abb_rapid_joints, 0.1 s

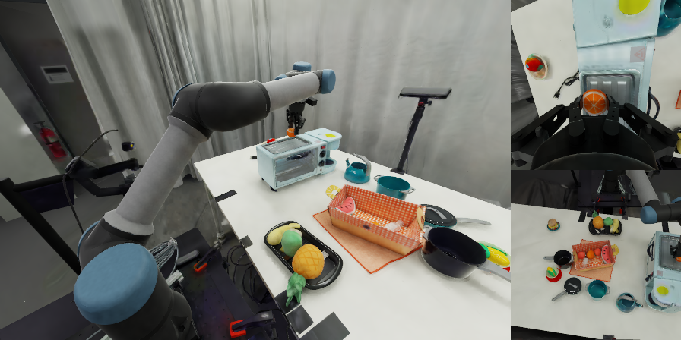R joints -171 -40 38 -94 -77 24, 800 324 267, 6 24 -97, -23 -94 -25, 44. Camera 105 -327 558, 49 73 -48, 80 -60 -10
MoveAbsJ [-170.7,-39.8,38.2,-94.3,-76.9,23.6], vmax, fine, tool0;
g_MoveTo 44.4;

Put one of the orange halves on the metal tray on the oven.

MoveAbsJ [-170.6,-39.4,38.3,-94.4,-76.9,23.6], vmax, fine, tool0;
g_MoveTo 4.6;
